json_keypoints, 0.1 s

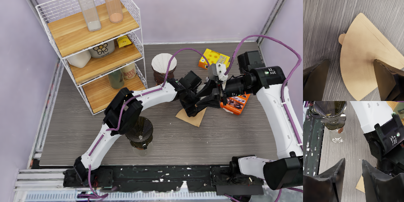R 201 -133 301, 2 94 -34, 100 -1 5, 30. L 319 -152 22, 15 -53 -83, -95 -30 3, 72. Camera -179 6 958, 50 3 -87, -1 -100 -4
{"right": {"points": [197.9, -245.6, 342.0, 175.6, -132.8, 299.5, 225.7, -133.1, 301.8]}, "left": {"points": [301.1, -88.6, 121.9, 274.6, -166.4, 23.0, 362.5, -138.6, 20.6]}}

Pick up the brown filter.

{"right": {"points": [197.9, -245.6, 341.9, 175.5, -132.8, 299.5, 225.8, -133.1, 301.8]}, "left": {"points": [298.4, -86.5, 113.6, 271.6, -163.9, 14.6, 359.5, -136.2, 12.0]}}
